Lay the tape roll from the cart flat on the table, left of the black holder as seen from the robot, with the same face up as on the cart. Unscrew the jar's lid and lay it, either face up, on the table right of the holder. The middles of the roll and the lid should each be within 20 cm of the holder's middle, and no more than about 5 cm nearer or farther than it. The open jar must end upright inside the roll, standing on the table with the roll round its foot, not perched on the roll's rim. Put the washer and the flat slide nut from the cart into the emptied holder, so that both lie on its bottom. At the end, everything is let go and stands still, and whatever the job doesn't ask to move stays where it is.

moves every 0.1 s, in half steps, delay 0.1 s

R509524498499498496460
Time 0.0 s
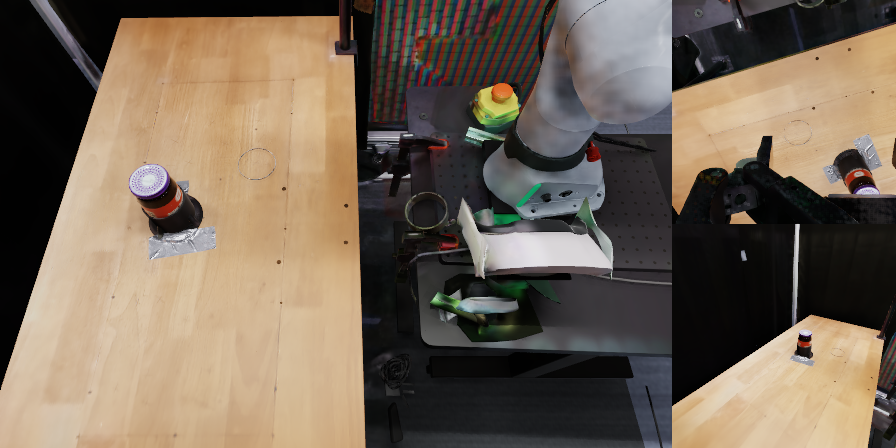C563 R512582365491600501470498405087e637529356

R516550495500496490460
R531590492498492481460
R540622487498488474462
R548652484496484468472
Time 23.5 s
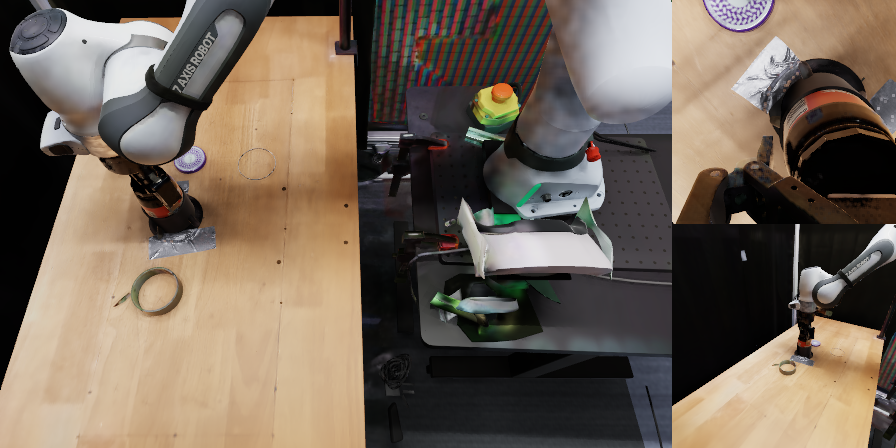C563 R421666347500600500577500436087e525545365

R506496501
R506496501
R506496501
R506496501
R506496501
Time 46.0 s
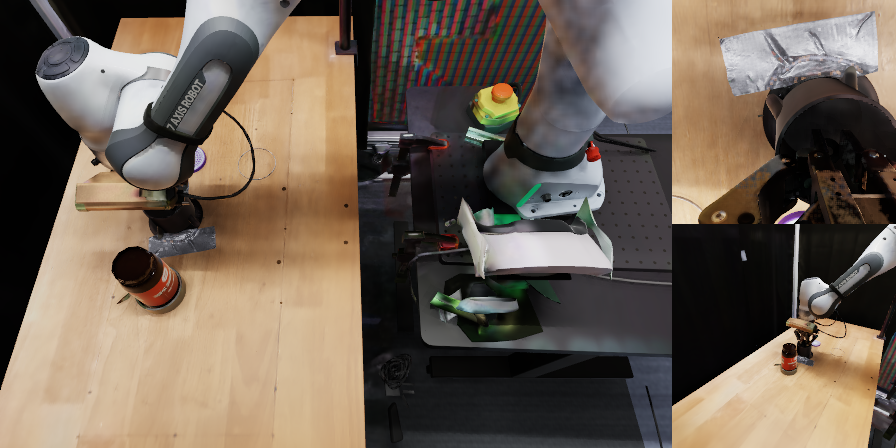C563 R422677349500600501400500500017e523549355

hold
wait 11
R502498499498500501514
R502498499498500501514
R502498499498500501514
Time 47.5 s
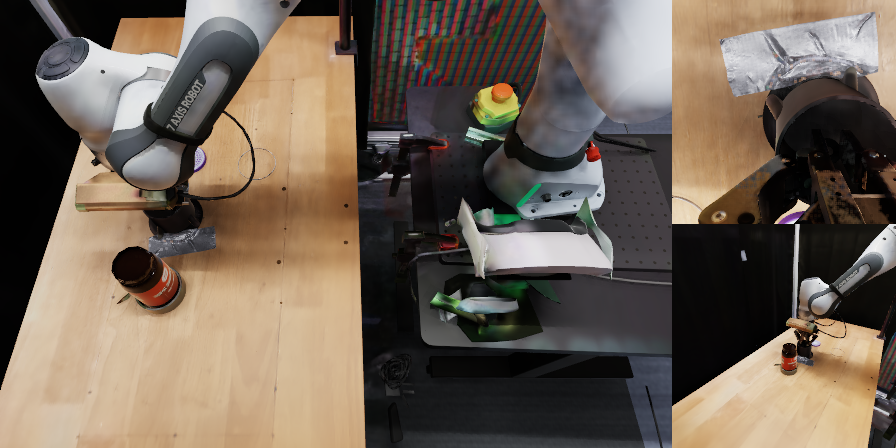C563 R422677349500600501400500500021e523549355

R501498502498500501506
R501472502
R501448502
R503404500
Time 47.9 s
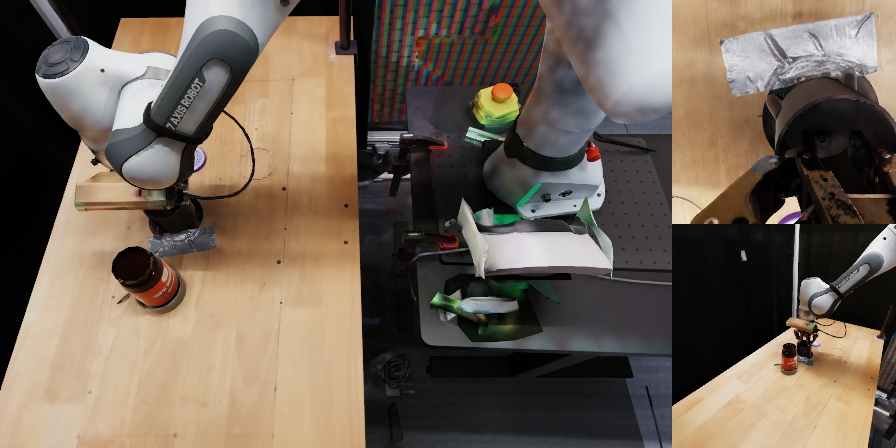C563 R421676349500600500400500500031e523548356

R507370500
R541356494501482492500
R576354491505466486500
R622402483505442476500
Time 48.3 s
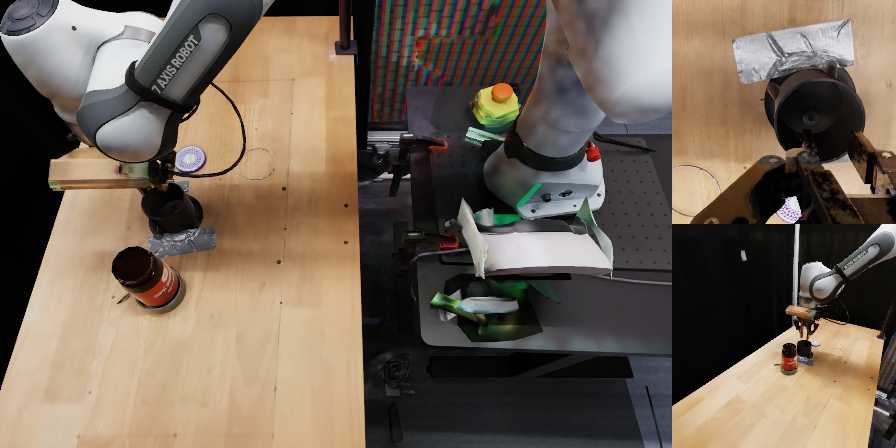C563 R422659348501600500400501497031e529541356

R660450477506424471500
R686492475502414466500
R696512475500408463500
R699514478496406461500
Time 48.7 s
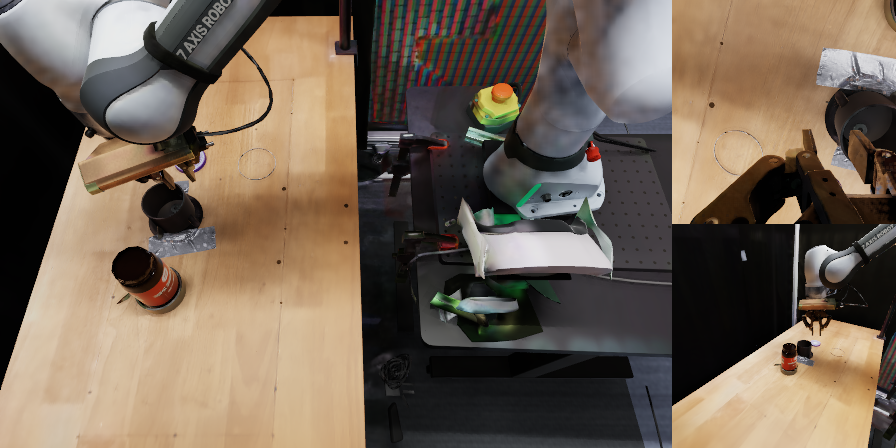C563 R441650344514599505408515463031e538532356

R696508481493406460500
R693504480487408460500
R691500481484410459500
R688500481479412458500
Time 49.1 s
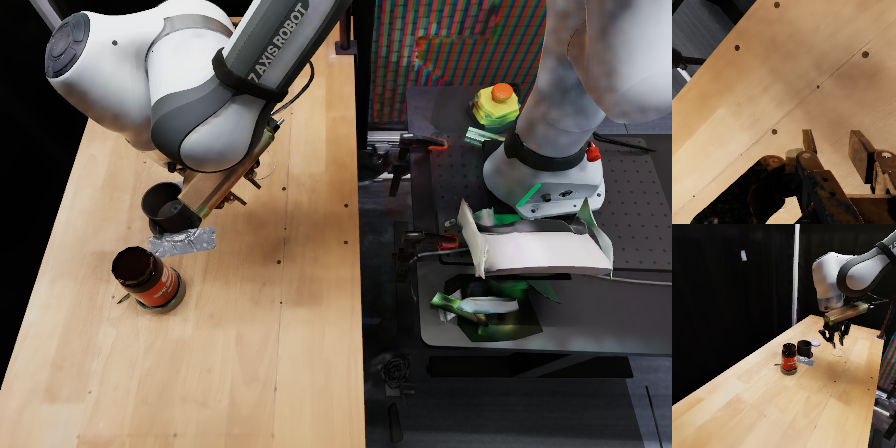C563 R468652340531594512439530427031e546526356

R687500482475412456500
R686500481471414454500
R684500479468418454500
R685504476464422452500
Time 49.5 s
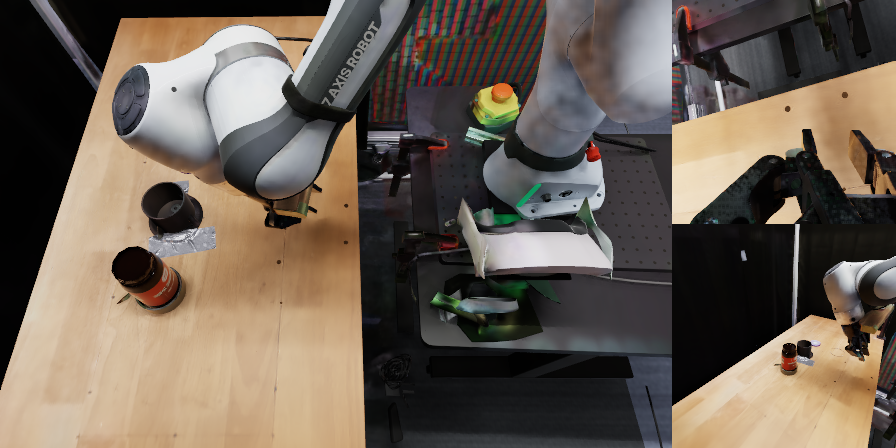C563 R495654337546586520484531406031e553522355

R688506474460426450500
R686526481461436454500
R683544490462446459500
R666572508468464471500
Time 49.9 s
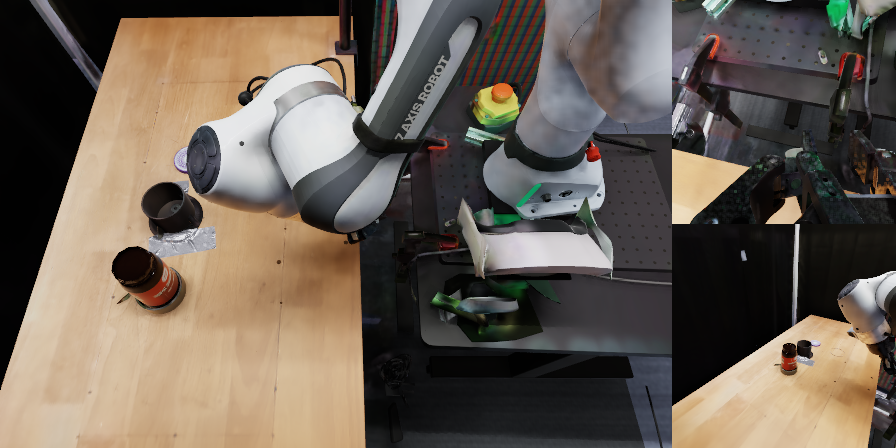C563 R522657334559576527525515404031e558520353

R647594519475478484500
R617596522482490493500
R596592521488496497500
R568574511490500500500
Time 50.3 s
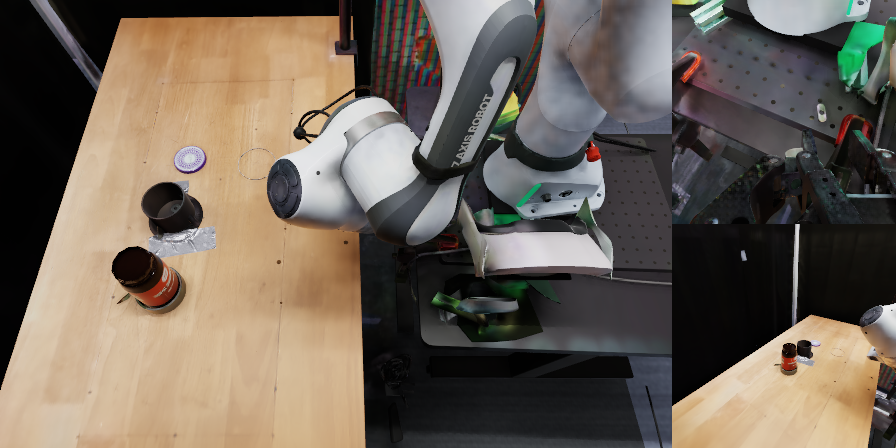C563 R543669339563572529539504408031e558520352

R549562506491500502500
R526540498491500502500
R511524494494500502500
R500514493494500502500
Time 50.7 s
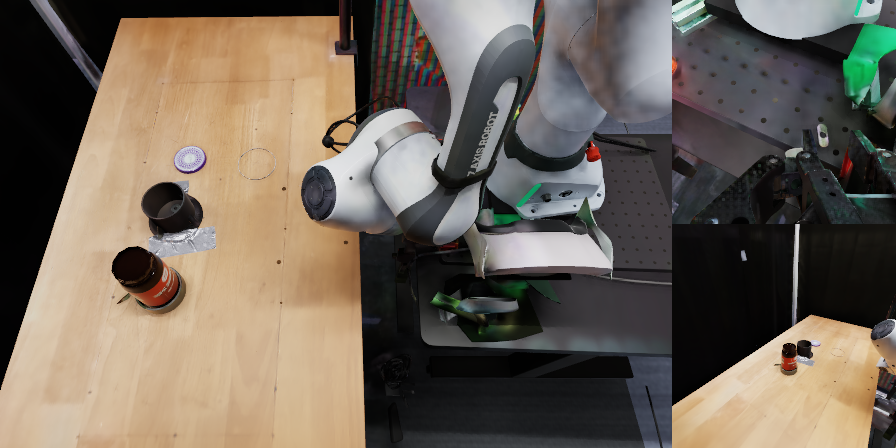C563 R551676341564572528539502408031e555522351

R496510491494500502500
R494510492494500502500
R496510491494500502500
R497508492
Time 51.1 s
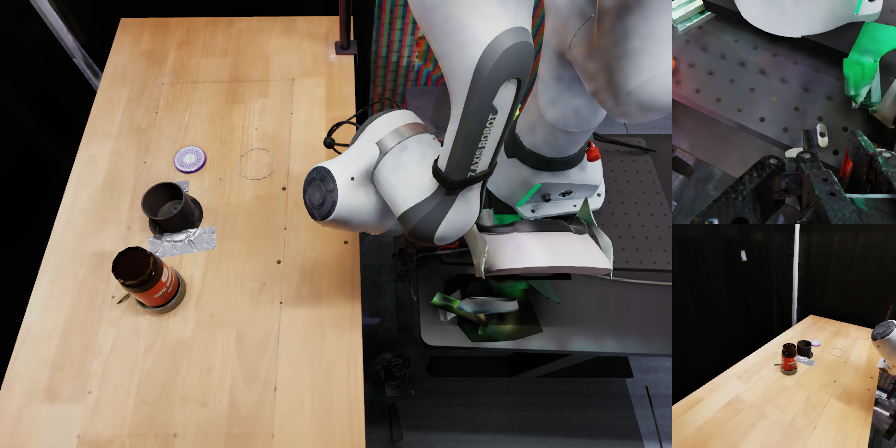C563 R551677341563572528539501408031e554522351

R501506494
R502502496
R502500496
hold
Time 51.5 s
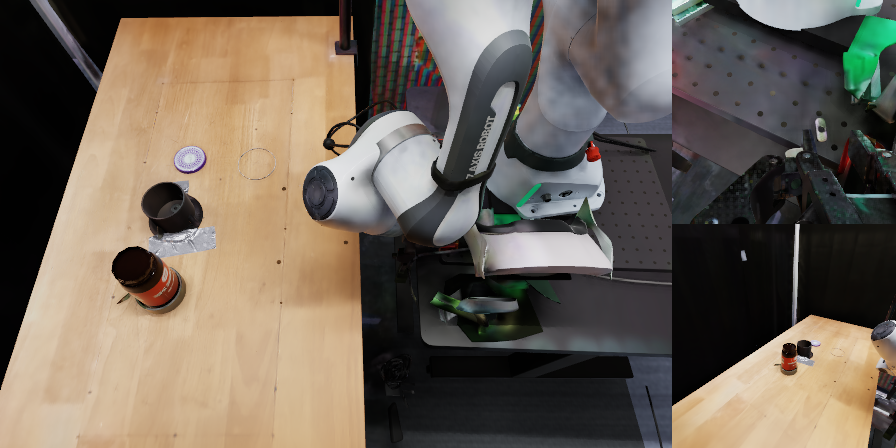C563 R551678340563573527539500408031e554522351

hold
hold
hold
hold
R509512506501500502487
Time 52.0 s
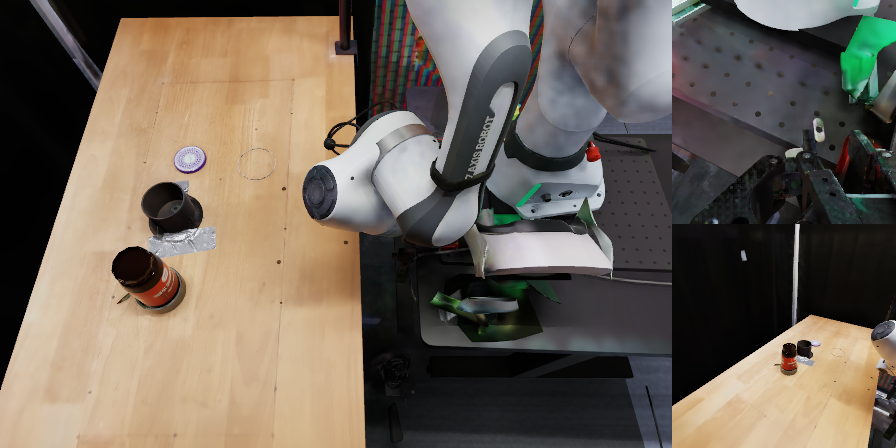C563 R551678340563573526539499408031e554522351

R517520510501500502487
R525528514500500500491
R521522512
R518520511
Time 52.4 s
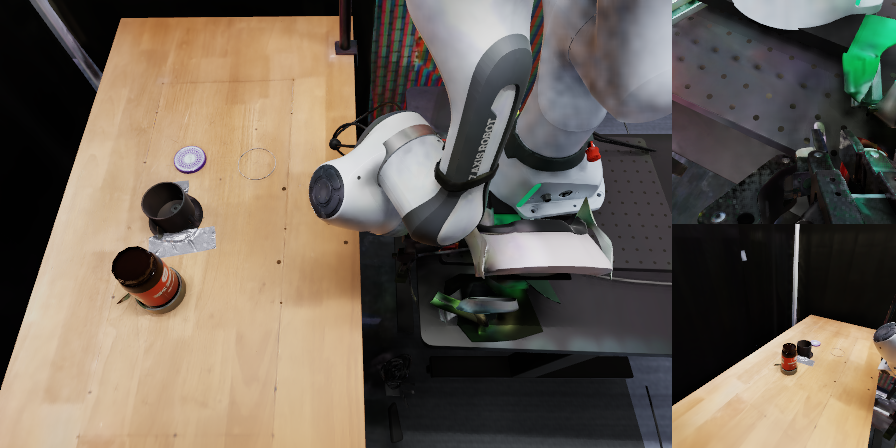C563 R553680341563573526538499408018e553523351

R514516509
R513514510
R513514510
R511516512
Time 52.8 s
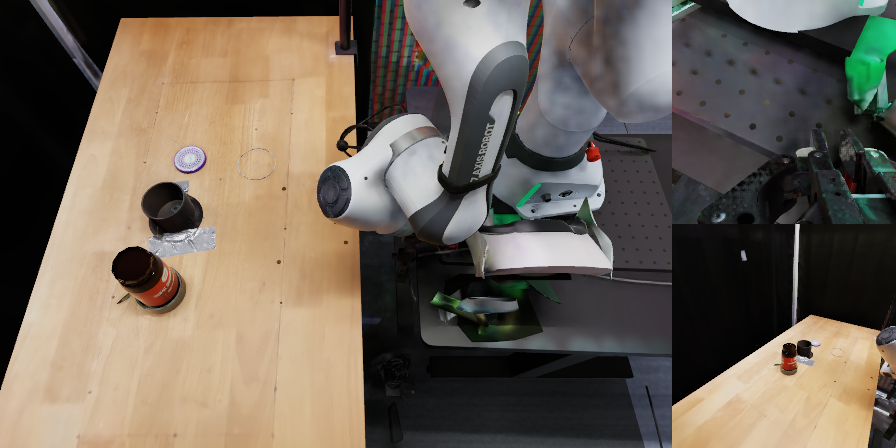C563 R556682341563573525538499407018e552524350

R510518510
R506516508
R502514506
R499510506
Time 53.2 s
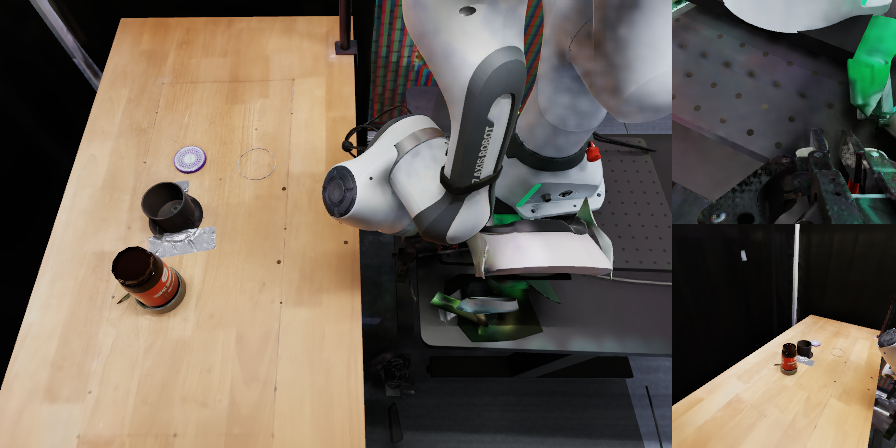C563 R558684342564573524537498407018e550525350

R498506507
R496506505
R496506505
R496506505
R496506505
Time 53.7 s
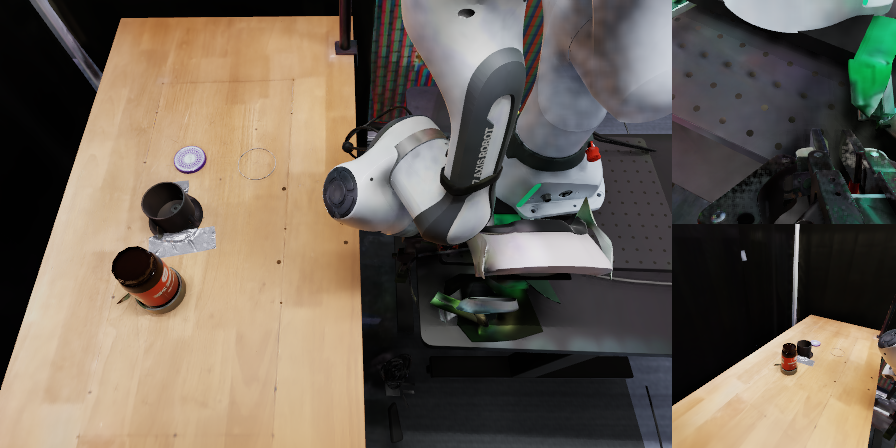C563 R558685342563573525538498408018e550525350

R498504504
R497502502
hold
hold
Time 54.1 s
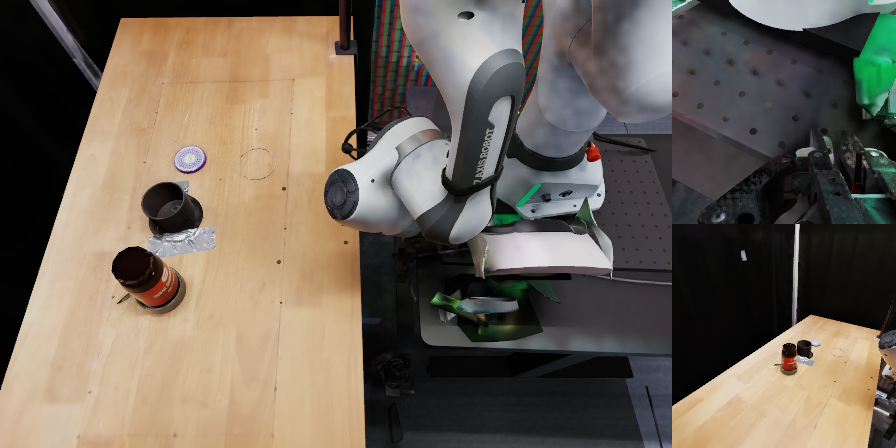C563 R558685343563573526539499408018e549525350

hold
R498502501503500500481
R498502501502500499481
R499502498502500499485
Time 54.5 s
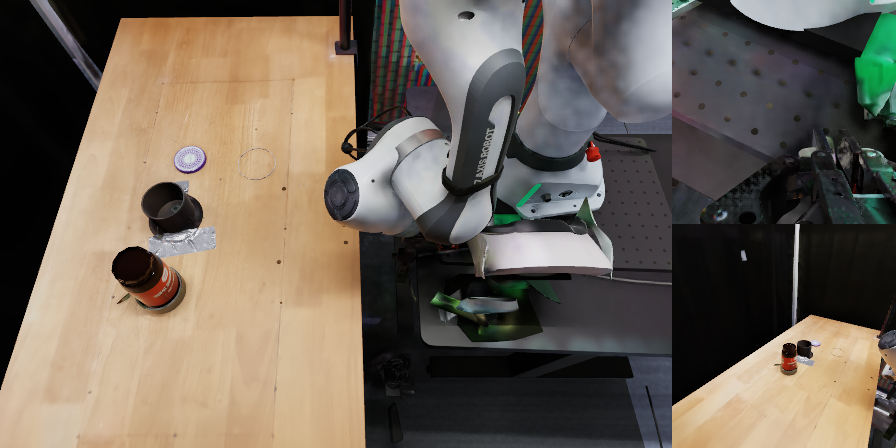C563 R557685343563573527539500408012e549525350

R499502496500502500491
R499502496500502500491
R499502496500502500491
R499502496
R499502496
R499502496
R499502496
R499502496
R499502496
R499502496
R499502496
R499502496
R499502496
R499502496
R499502496
R484482489
R467464482
R438430471
R418396461
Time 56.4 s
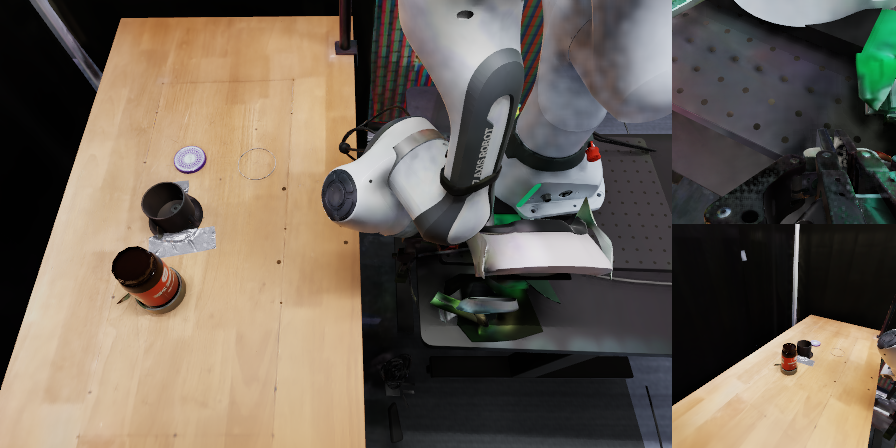C563 R555685343562573527539500408009e550525350

R394364452
R384342445497500500491
R369344449487494502491
R358356454478488504491
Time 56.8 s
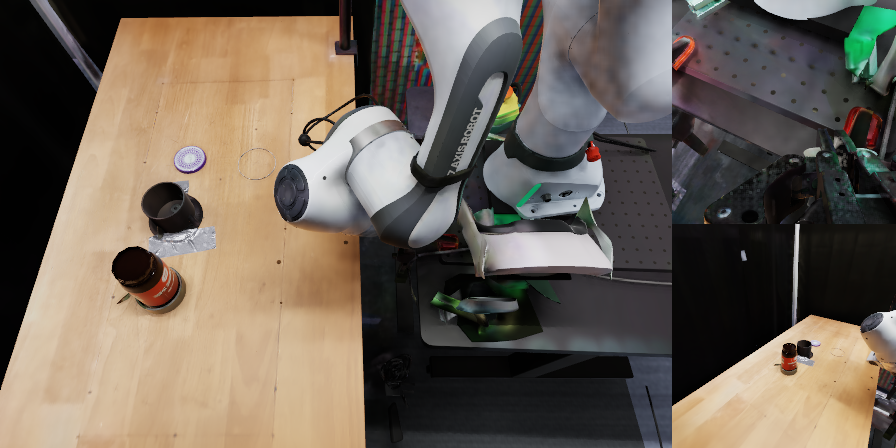C563 R539670338561574529540503408009e556522351

R345386474468480507491
R334412492462474509491
R325436514458466511491
R318452527458458514491
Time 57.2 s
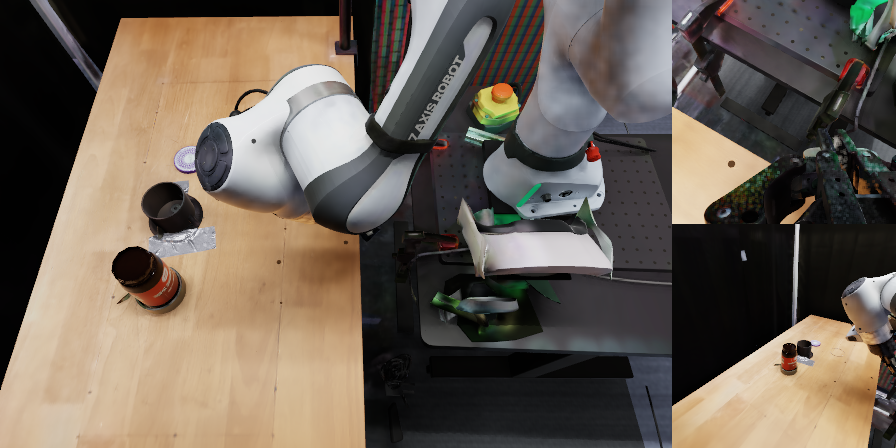C563 R515656333552582524549494413009e560520353

R313462528459454516491
R310472523460452517491
R307476520463450520491
R304478519464448522491
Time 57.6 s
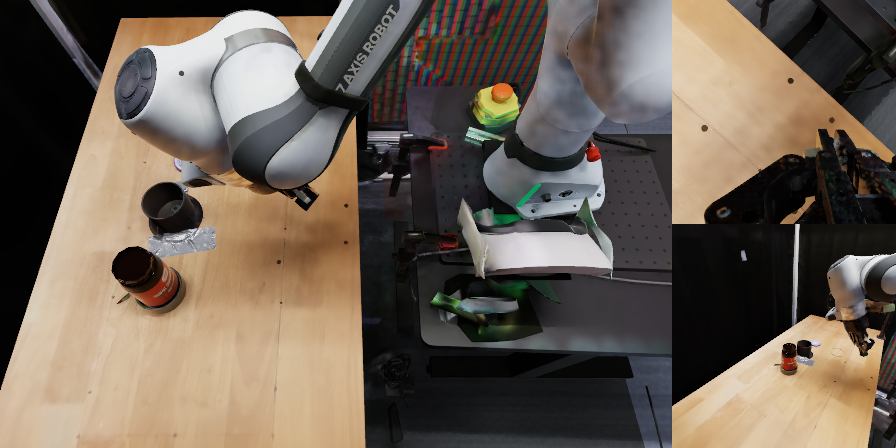C563 R487651338539591518567486427009e555521356

R304478519465446524491
R303476521468446524491
R301474522471444524491
R298474521473444528491
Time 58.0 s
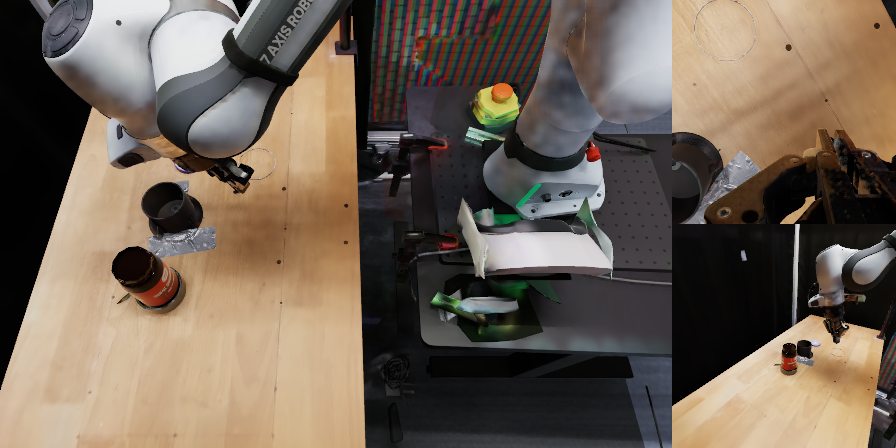C563 R459648342522597511585487448009e547526358

R302500519476444528491
R308524517478446527491
R353582511483458520491
R394628505487468512491
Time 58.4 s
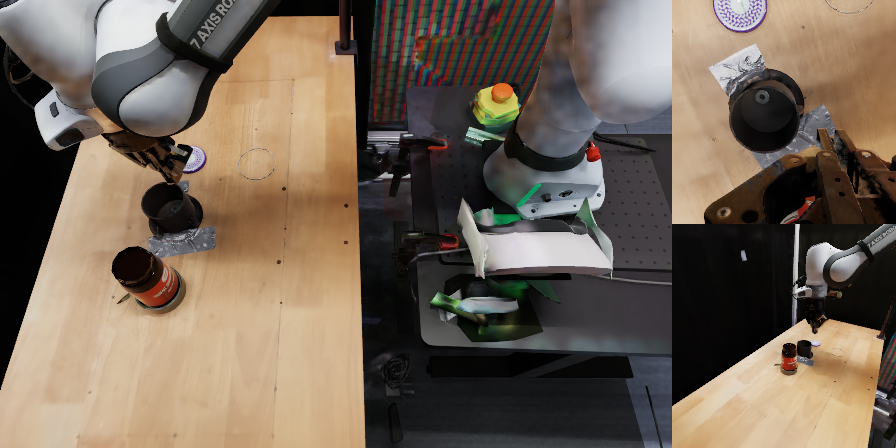C563 R432649346505600505596497472009e537533361

R438640497490480507491
R464630492492488503491
R477594492494492502491
R479560496496494501491
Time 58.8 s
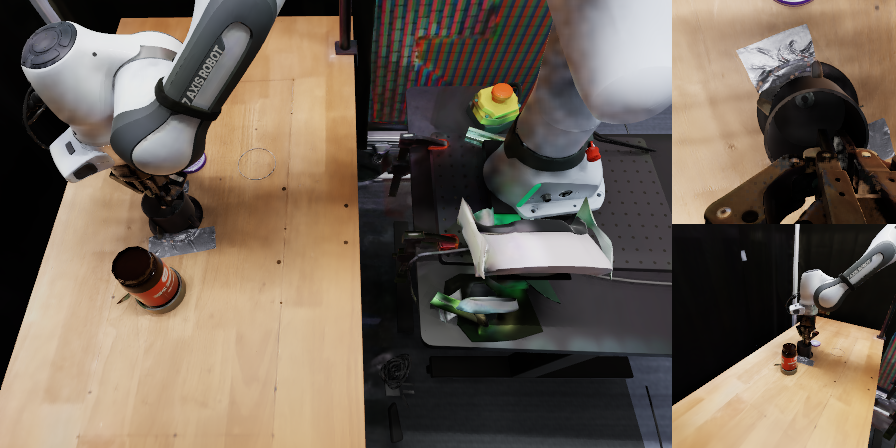C563 R424671346501600502598499481009e525545363

R480522497497494502491
R480496500497496502491
R483482500
R487480500
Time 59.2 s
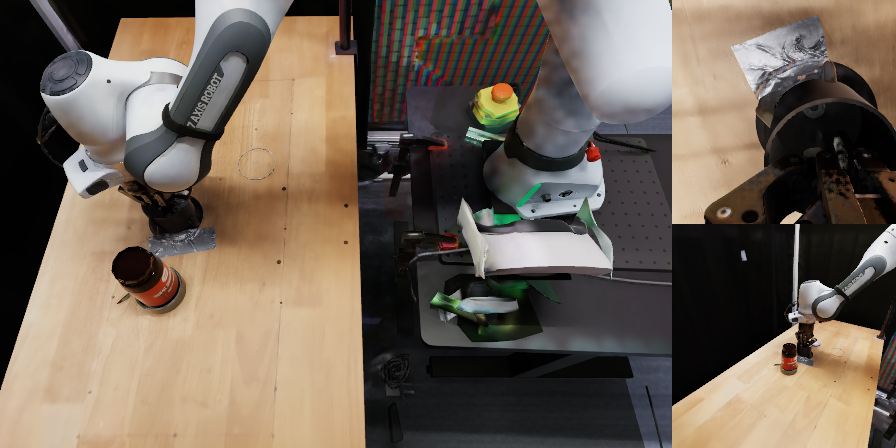C563 R423679346501600501598499481009e522550363

R490482500
R493482500
R494484499
R500488500
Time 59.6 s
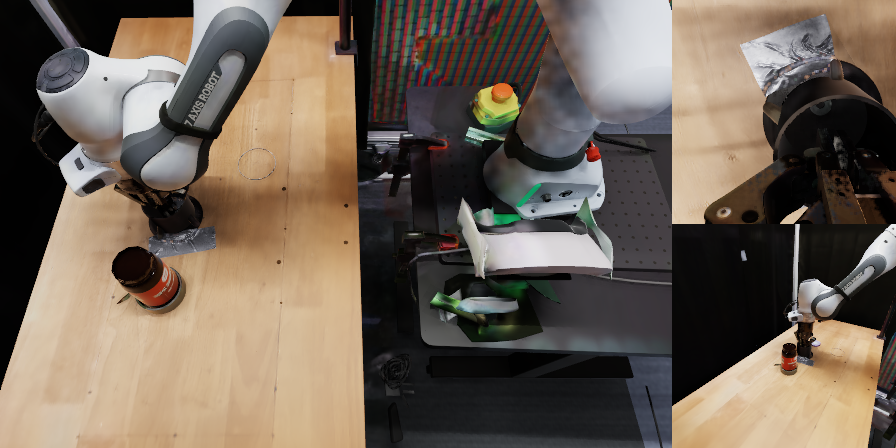C563 R422678346500600501598500482009e522550363

R503492500
R506494498
R508494497
R508496497
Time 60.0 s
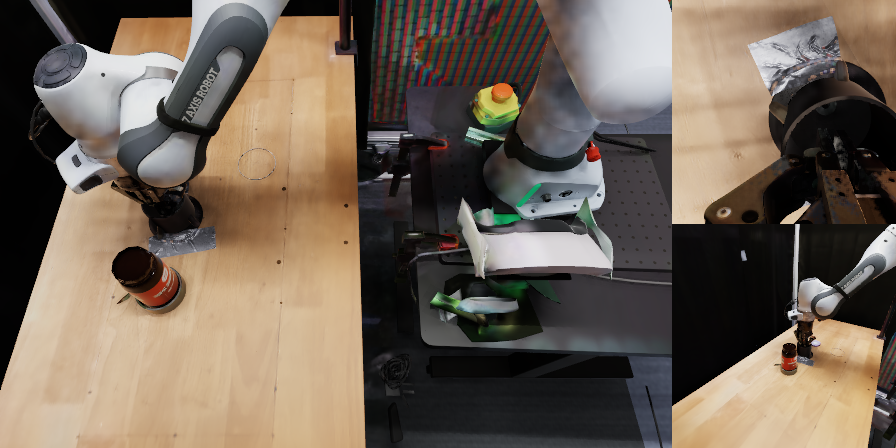C563 R421677346499600501599501483009e522550363

R506496495
R505496496
R503496498
hold
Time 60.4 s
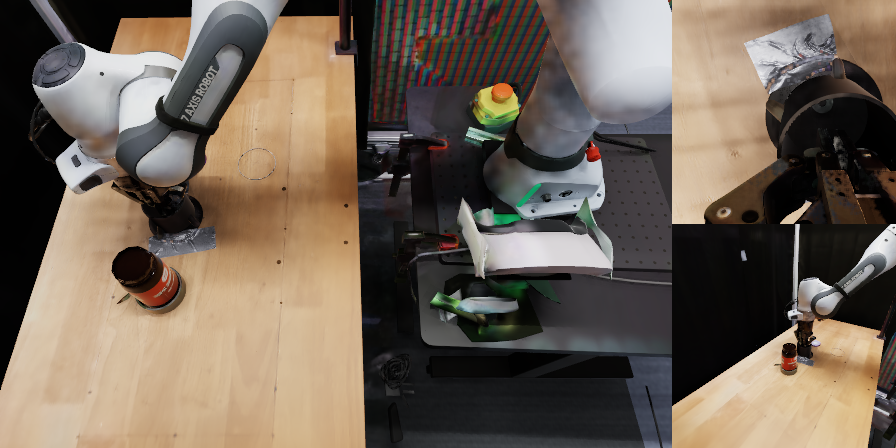C563 R421677346500600500599500483009e522550364

hold
hold
hold
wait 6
R503502500500500500514
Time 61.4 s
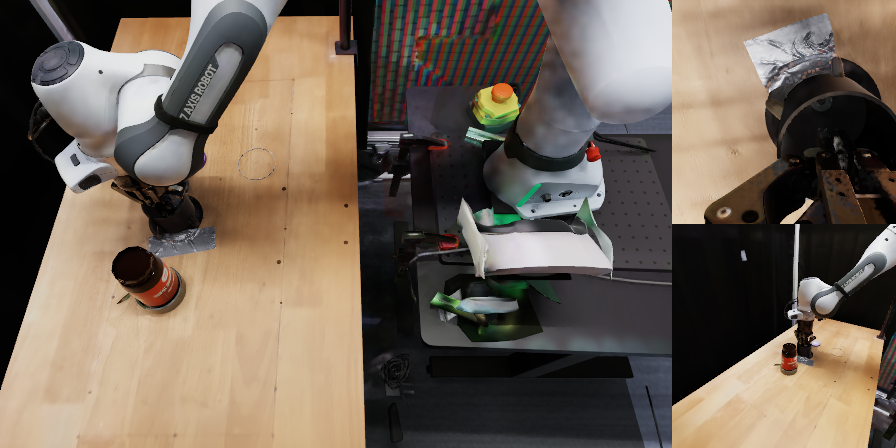C563 R421676346500600500599500483009e522550364

R501502502500500500511
R501502502500500500510
hold
R498480501
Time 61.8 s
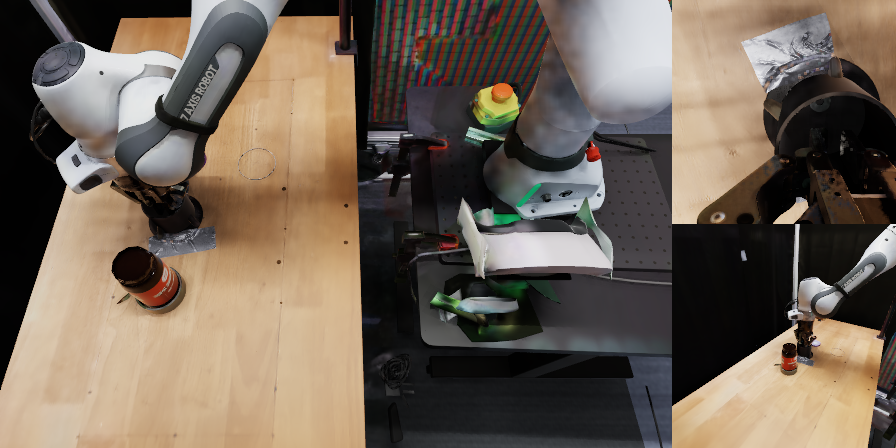C563 R422676346501600500599499483019e522549364

R498460501
R500426503
R501400502
R500380483
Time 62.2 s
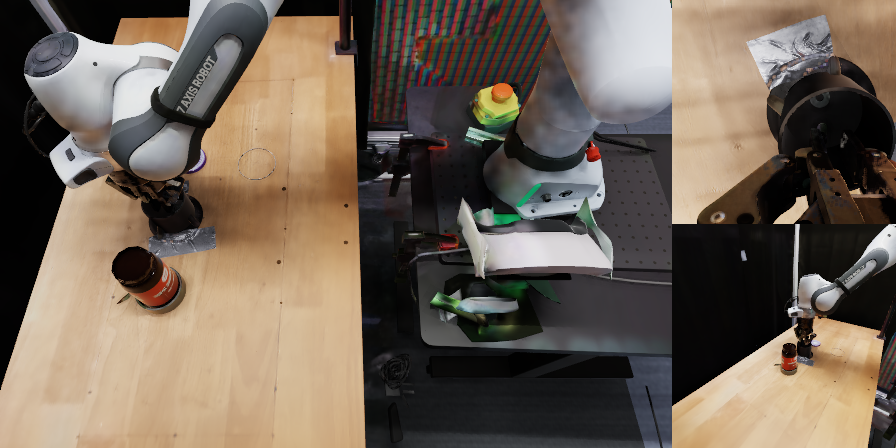C563 R421671346500600500599500483019e524547363

R498372464
R497396452
R494424449
R491462464
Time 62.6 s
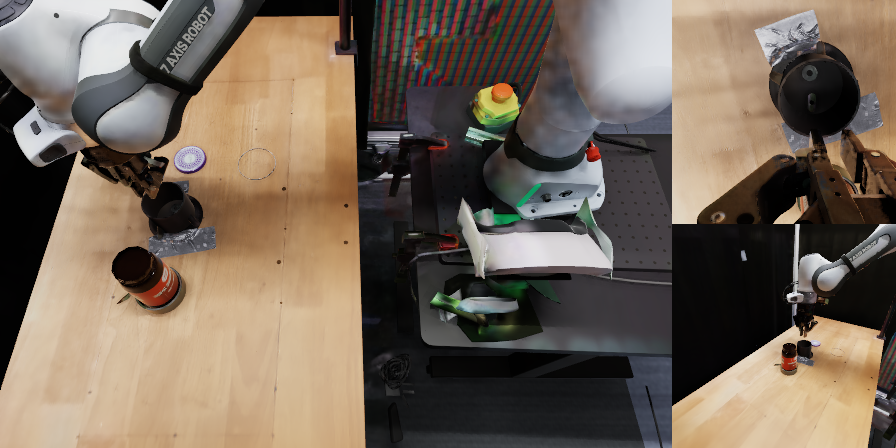C563 R421654342500600500599500484019e529540362

R490488477
R489502488
R487504492
R487504492
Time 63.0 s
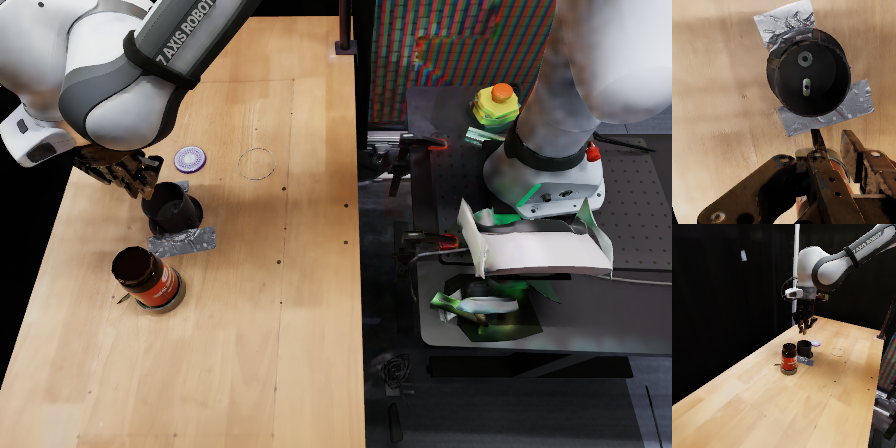C563 R422650339500600500599500485019e531539361

R485504494
R485504494
R487506492
R489506496
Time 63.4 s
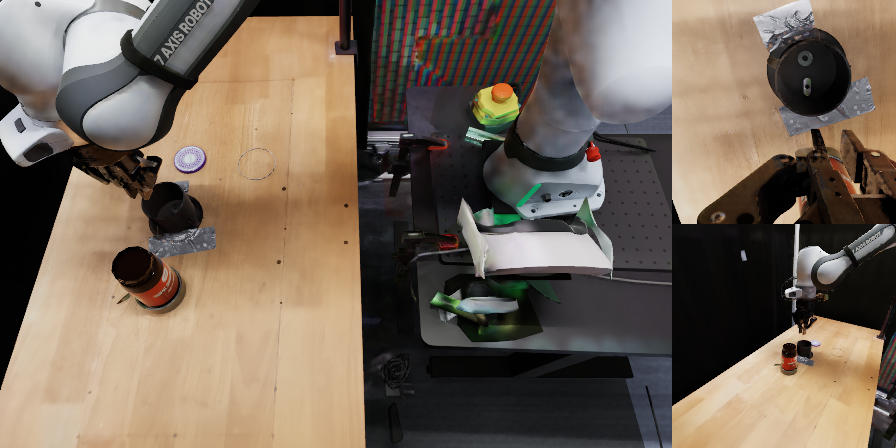C563 R421650339500600500599499483019e530539361

R493506498
R496502501
hold
hold
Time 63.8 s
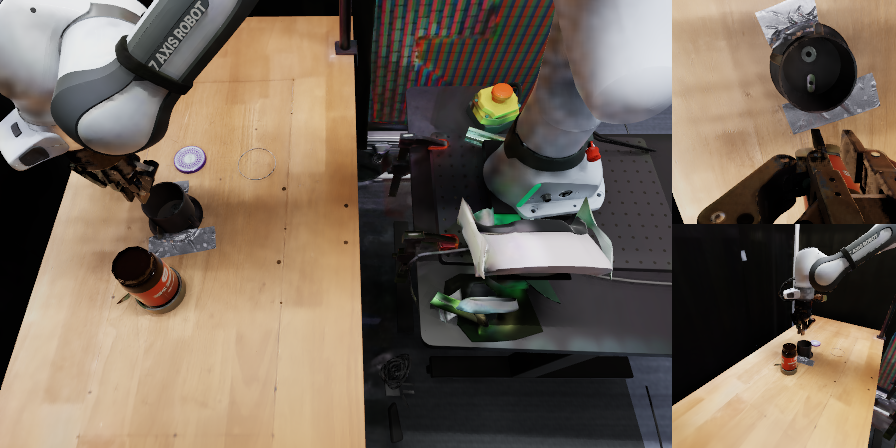C563 R420651338501600499598499482019e529540361

R502498503
hold
R502498503
R502498503
R502500503
R502500503
hold
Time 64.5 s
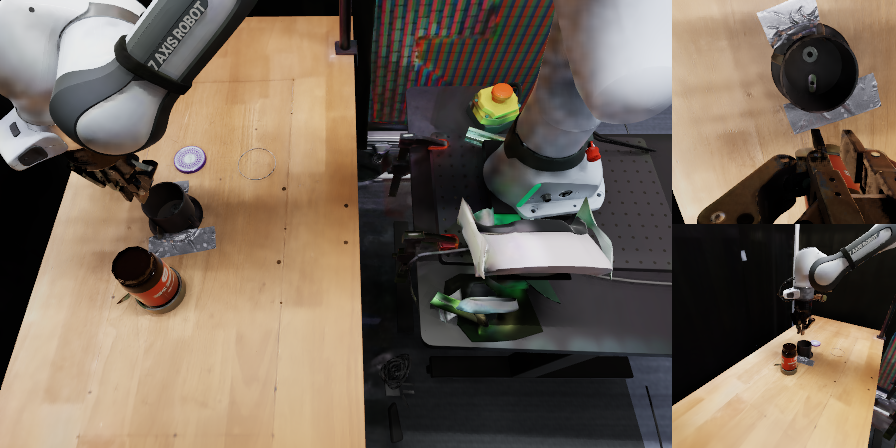C563 R420651338501600499598499483019e529541361

hold
hold
hold
hold
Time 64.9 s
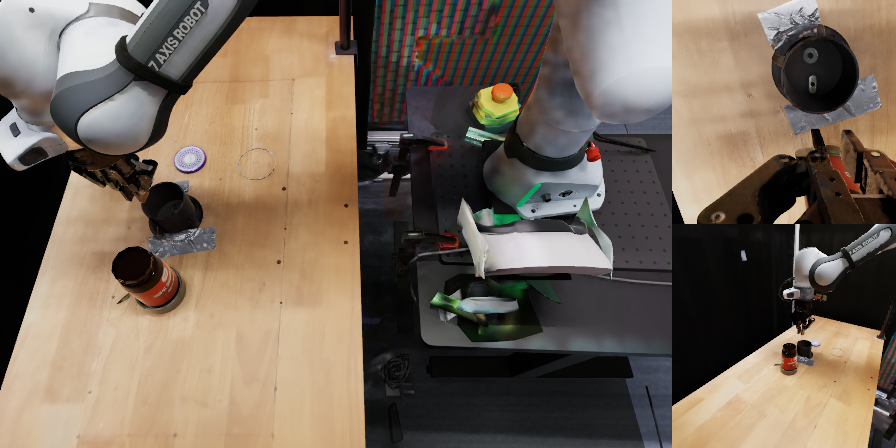C563 R420651338500600500599500483019e529541361

hold
hold
hold
hold
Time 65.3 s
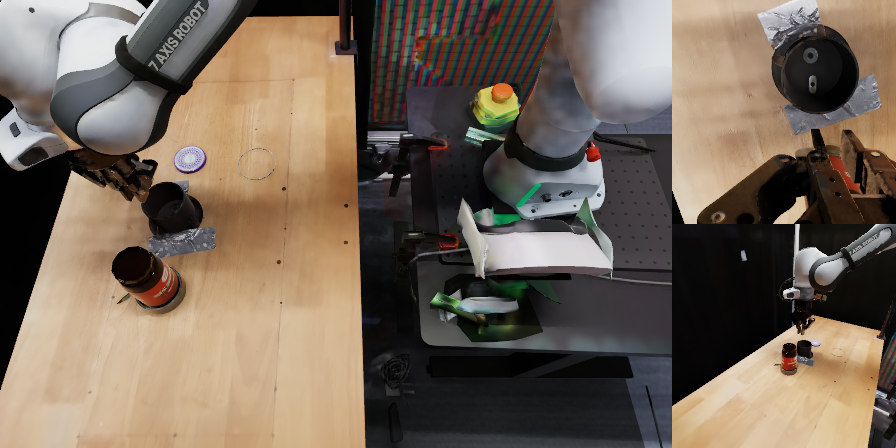C563 R420651338500600500599500483019e529541361

hold
hold
hold
hold
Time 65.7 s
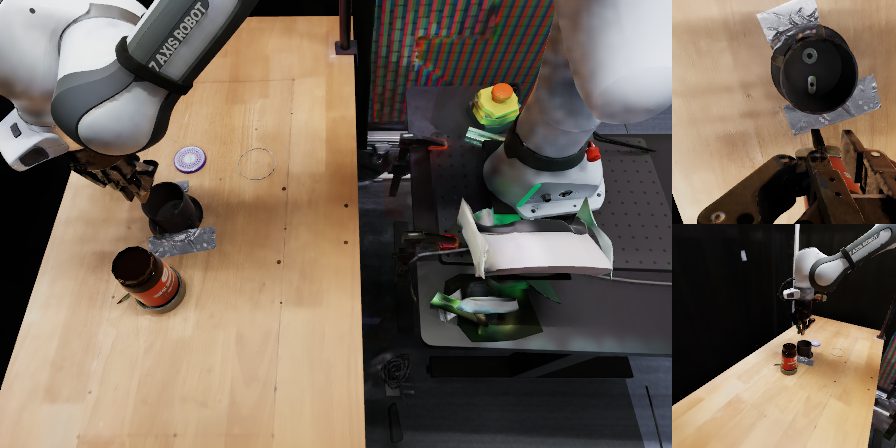C563 R420651338501600500599499483019e529541361

done
